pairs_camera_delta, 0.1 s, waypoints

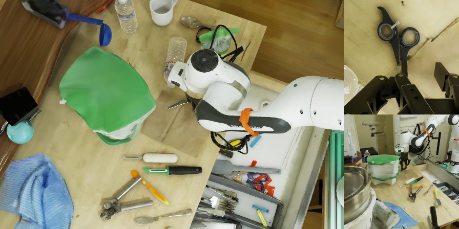R 70 -39 1320, -3 28 96, 31 91 -26, 42. Camera 1310, -1 -25 -97

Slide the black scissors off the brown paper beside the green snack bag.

position x=-4 y=-23 z=+16 rotation rx=+1.6 ry=+2.4 rz=-2.3 grip=-1
